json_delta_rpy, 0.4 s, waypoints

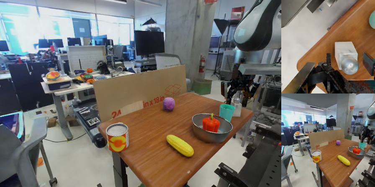R 466 -195 50, -1 0 -100, 64 77 0, 58. Camera 266 426 293, 77 -54 -34, -57 -82 -1

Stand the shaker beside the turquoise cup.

{"arm": {"position": {"x": -4.8, "y": 0.6, "z": 84.3}, "rotation": {"roll": 0.1, "pitch": -0.5, "yaw": 0.0}, "grip": 0.85}}
